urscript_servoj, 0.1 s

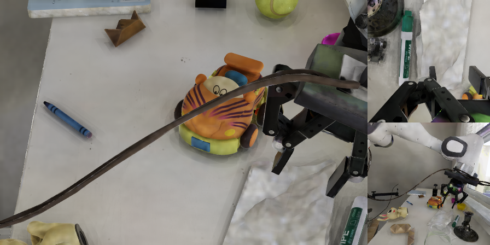R joints 2 18 -25 -95 12 97 -77, 549 -178 76, -21 16 -96, -76 59 26, 50. Camera 315 -473 470, 26 69 -68, 93 -36 0
servoj([0.0299, 0.3158, -0.4376, -1.6512, 0.2051, 1.6907, -1.3490])
rq_move(110)

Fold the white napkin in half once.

servoj([0.0524, 0.2398, -0.4449, -1.7081, 0.1662, 1.7404, -1.3252])
rq_move(1)
